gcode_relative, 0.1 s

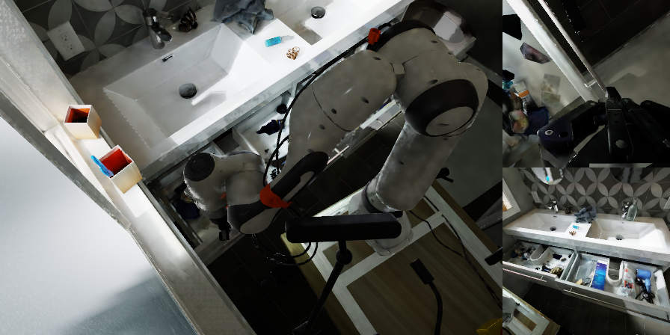R 147 453 13, -13 -5 -99, -90 43 10, 0. Camera -138 545 972, 39 -23 -89, -50 -87 1

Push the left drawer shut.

G91 G1 X-9.2 Y-7.0 Z-8.6 A-0.8 B-0.4 C-2.8 S0.0
